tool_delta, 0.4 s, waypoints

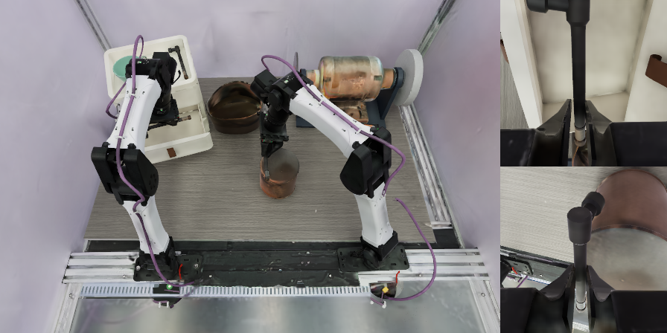R 18 741 468, -25 97 3, 97 24 4, 11. L -272 709 566, -32 93 16, -27 -25 93, 11. Camera 909, -3 87 49, 100 4 0

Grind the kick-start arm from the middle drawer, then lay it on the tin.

R495511521494497500489 L500500500500500500489
